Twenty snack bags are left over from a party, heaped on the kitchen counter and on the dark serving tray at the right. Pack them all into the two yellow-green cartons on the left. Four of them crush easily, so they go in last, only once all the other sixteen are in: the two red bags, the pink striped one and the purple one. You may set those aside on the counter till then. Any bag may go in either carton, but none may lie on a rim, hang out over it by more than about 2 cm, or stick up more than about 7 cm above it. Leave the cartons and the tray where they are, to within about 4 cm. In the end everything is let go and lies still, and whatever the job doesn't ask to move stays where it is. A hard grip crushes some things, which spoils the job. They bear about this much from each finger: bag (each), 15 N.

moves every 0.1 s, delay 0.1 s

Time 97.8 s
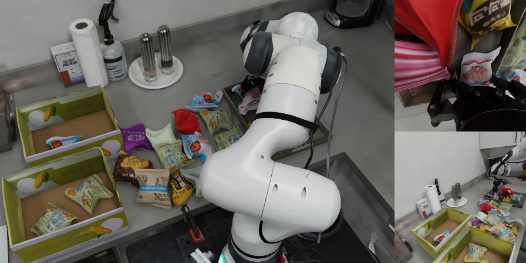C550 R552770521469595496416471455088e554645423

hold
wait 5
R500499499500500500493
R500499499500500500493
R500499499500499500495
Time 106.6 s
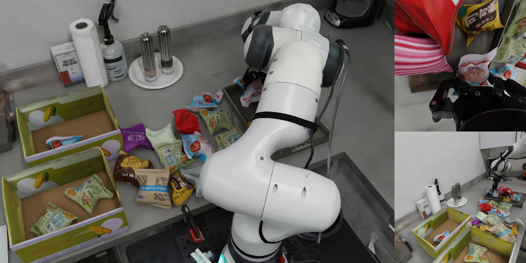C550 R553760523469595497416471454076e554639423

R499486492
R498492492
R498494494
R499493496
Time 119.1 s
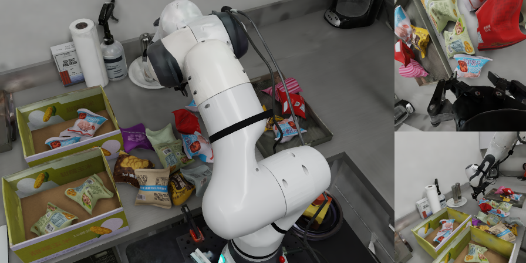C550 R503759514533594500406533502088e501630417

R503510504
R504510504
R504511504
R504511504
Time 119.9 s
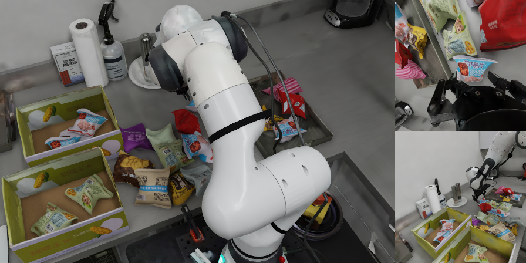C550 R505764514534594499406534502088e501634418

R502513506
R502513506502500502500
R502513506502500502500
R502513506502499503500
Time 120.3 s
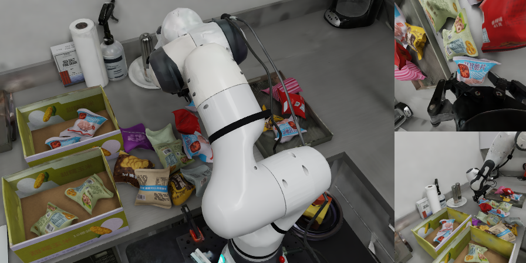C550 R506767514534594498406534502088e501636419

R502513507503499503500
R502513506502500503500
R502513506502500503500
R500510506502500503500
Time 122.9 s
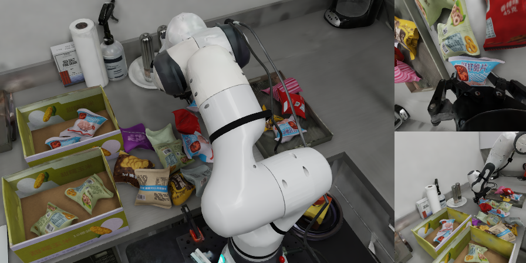C550 R507772516532595500405532502083e503640420

hold
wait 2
R500500499500500499506
R500499499500500499506
R500499499500500499506
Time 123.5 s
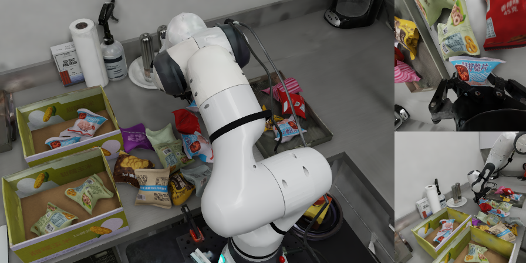C550 R507772516532595500405532502083e503640420

hold
R502499500500500500493
R502499500500500500493
R502499500500500500495
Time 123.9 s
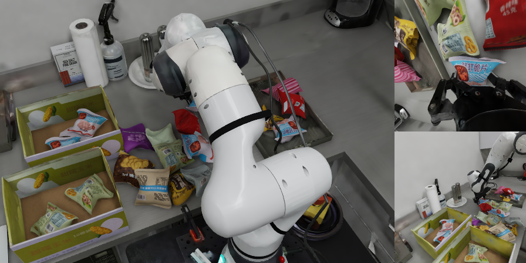C550 R507772515532595500405532502082e503640420

hold
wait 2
R500499499500500500506
R500499499500500500506
hold
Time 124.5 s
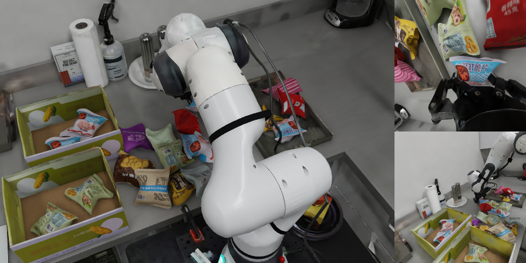C550 R507772515532595500405532502084e503640420

hold
R500499500500500500493
R500499500500500500493
hold
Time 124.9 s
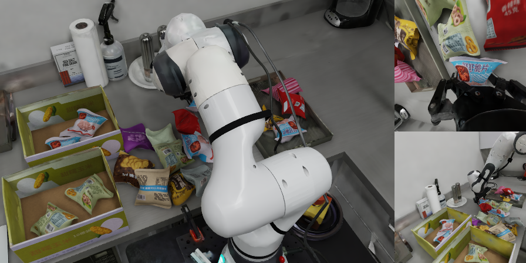C550 R507772515532595500405532502081e503640420

hold
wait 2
R500499500500500500506
R500499500500500500506
hold
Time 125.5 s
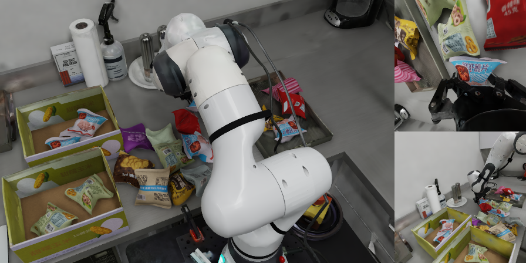C550 R507772515532595500405532502083e503640420

hold
R500499500500500500493
R500499500500500500493
hold
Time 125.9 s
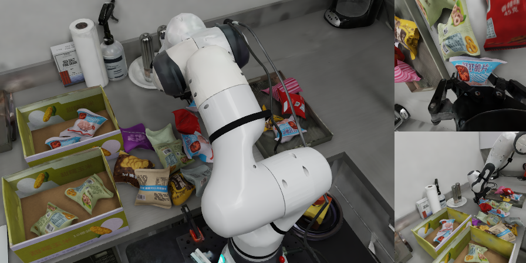C550 R507772515532595500405532502081e503640420

hold
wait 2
R500500499500500500506
R500500499500500500506
hold
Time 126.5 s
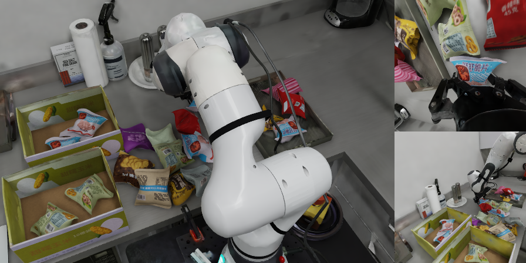C550 R507771515533595500405532502082e503640420

hold
R499500501501500500493
R499500501501500500493
hold
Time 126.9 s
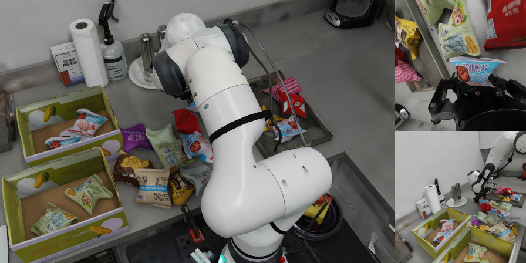C550 R507771515533595500405533502080e503640420

hold
hold
hold
R499501500500501500506
R499500500500501500506
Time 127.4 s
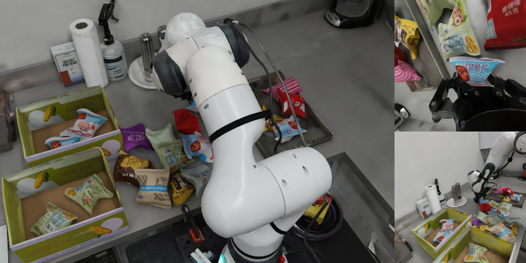C550 R507771515533595501405533502078e503639420

hold
hold
R500500500500500500493
R500500500500500500493
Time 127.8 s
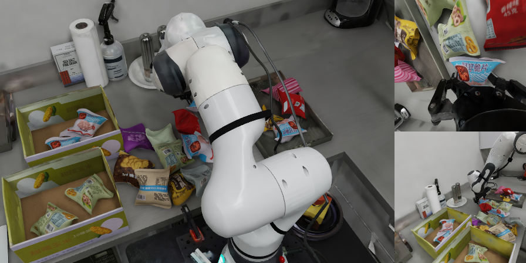C550 R507771515533595501405533502083e503639420

R500501500500500500495
hold
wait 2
R500501500500500500506
R500501500500500500506
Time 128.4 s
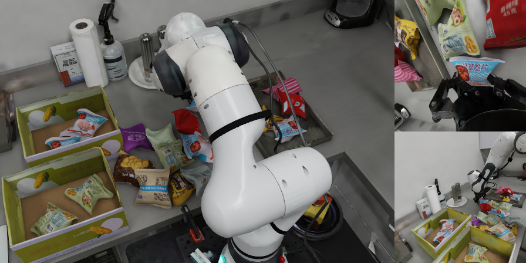C550 R507771515532595501405532502078e503639420

hold
hold
R500500501500500500494
R500500501500500500494
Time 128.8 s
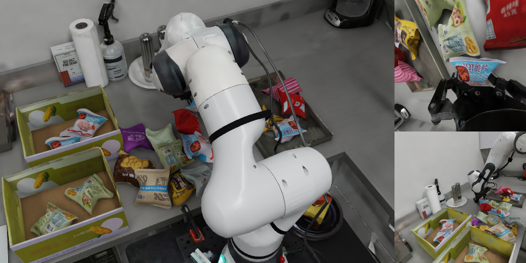C550 R507771515533595501405533502082e503639420

R500500501500500500495
hold
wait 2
R500500501500500500506
R500500501500500500506
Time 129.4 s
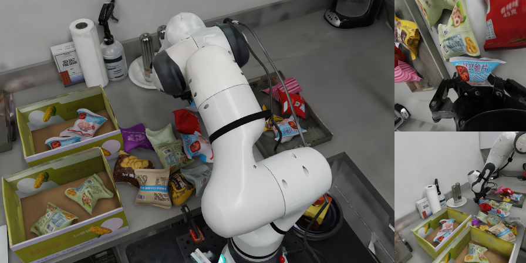C550 R507771515533595501405533502077e503639420

hold
hold
R500501501500500500494
R500501501500500500494
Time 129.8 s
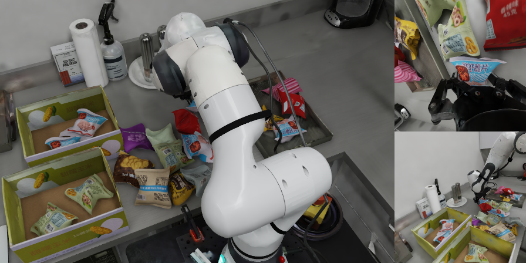C550 R507771515533595501405533502082e503639420

R500501501500500500495
hold
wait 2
R500501500500500500506
R500501500500500500506
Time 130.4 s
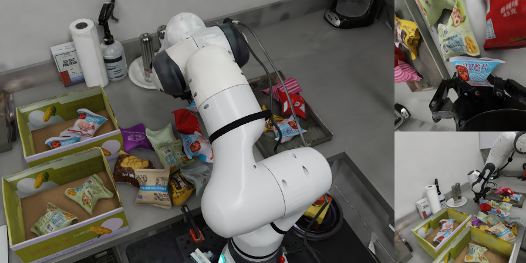C550 R507771515533595501405533502077e503639420

hold
hold
R500500501500500500493
R500499501500500500493
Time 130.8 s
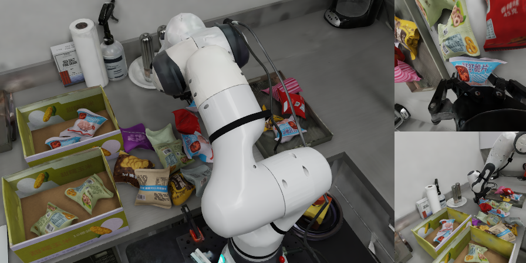C550 R507772515533595501405533502082e503640420

hold
hold
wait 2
R500500499500500500506
R500500499500500500506
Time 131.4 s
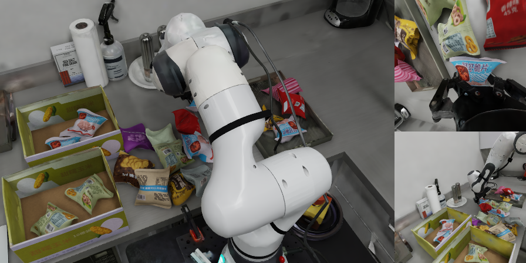C550 R507771516533595501405533502077e503640420

hold
hold
R500499500500500501494
R500500500500500501494
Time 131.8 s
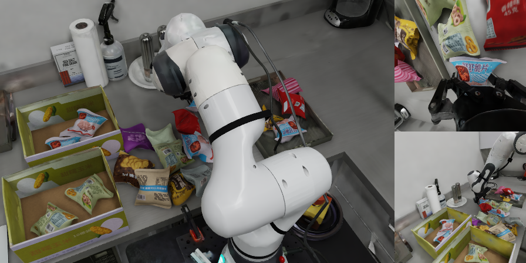C550 R507772515533595501406533502081e503640420

R500500500500500500495
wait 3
R500498499
R500497499
R500492499
R500488499
R500481499
R501474499
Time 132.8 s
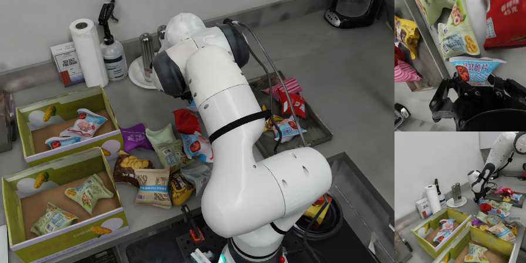C550 R507771516533595501405533502076e503639420

R501465498
R502458495
R504458492
R504461490
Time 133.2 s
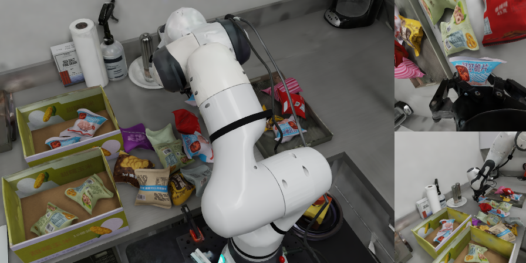C550 R506765518531595503405531503076e503636419

R504472489497499499500
R504481488497498499500
R504488489497498498500
R503491489497498498500
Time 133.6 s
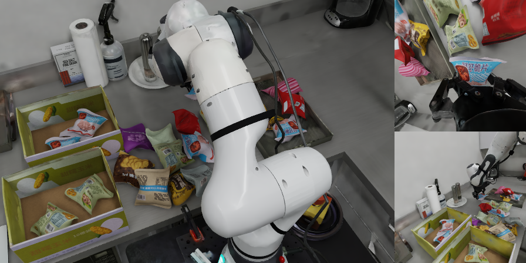C550 R507758518531595502405531505076e504631418

R502492490498497498500
R502491491498497498500
R502491493498498499500
R503492496
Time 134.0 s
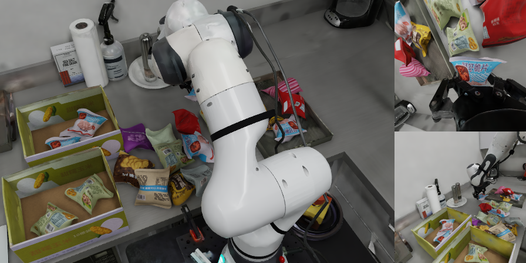C550 R507758516532595501405532503076e503630418

R503494498
R503498500
hold
R500502501
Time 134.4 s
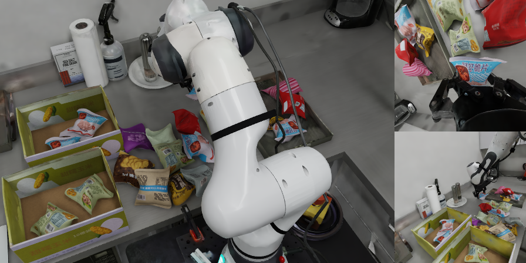C550 R507756515532595500405532502076e504627417

R499502501
R499502502
R499502502
R500502502
R500502502
R500502502
R500502502
R500502502
R500502502
R500502502
R500502502
R499501502
R499501503
R499500503
R499500502
hold
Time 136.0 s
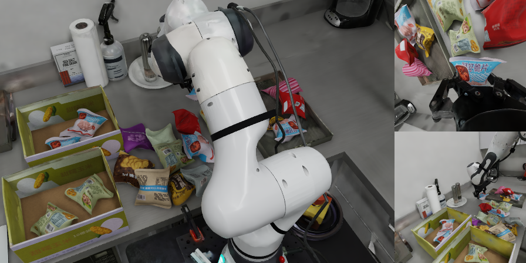C550 R507756515532595500405532502076e503628417

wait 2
R488496496
R477492491501500501500
R454483482502500502500
R436475473503501503500
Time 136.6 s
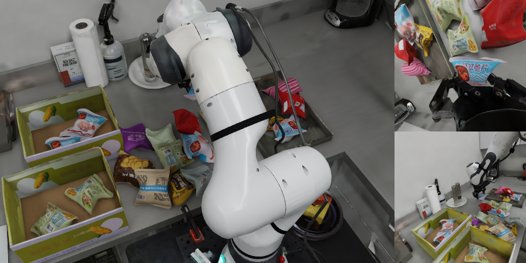C550 R504756515532595501405532501076e502627416

R422467464503501504500
R416462456503501505500
R416460452502502506500
R419459450502502506500
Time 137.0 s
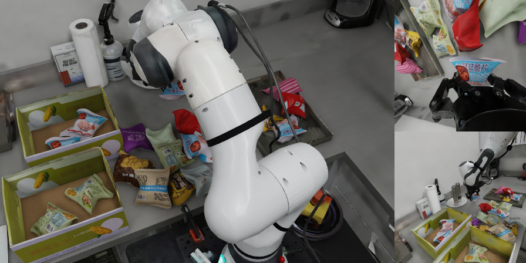C550 R480749510529595506404529502076e494623410

R422460450501502505500
R424460450501503505500
R425461451501503505500
R425462452501502504500
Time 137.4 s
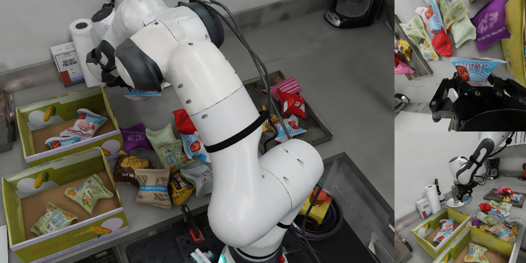C550 R452739499524597511403523503076e487616402

R425462453501502504500
R424462455501502504500
R423462458501502504500
R422462460501502504500
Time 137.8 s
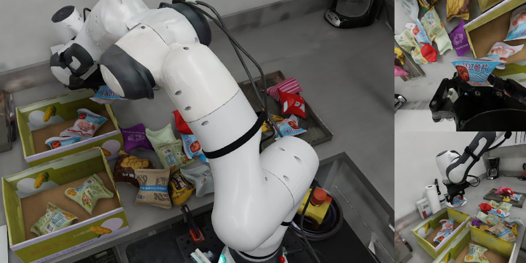C550 R426729487519597514402518503076e482612394

R422467462501502503500
R422471463502502503500
R444504470501502502500
R467536476
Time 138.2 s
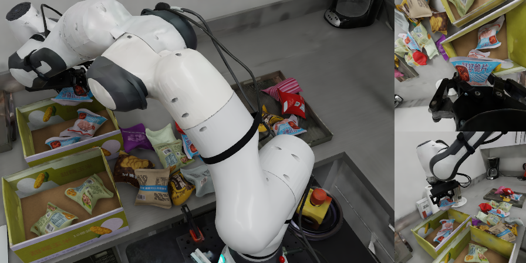C550 R402718475514598516401514504076e476614388

R494564486
R509577493
R515579496
R518576495
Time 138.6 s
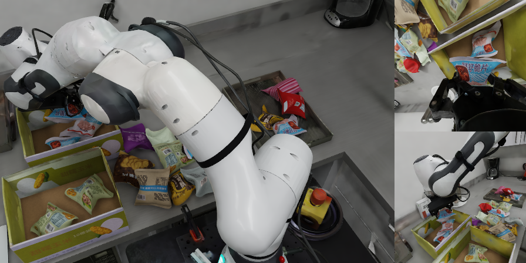C550 R398735469515598516401515505076e471621388

R514559495
R510543495
R506532496
R504526497
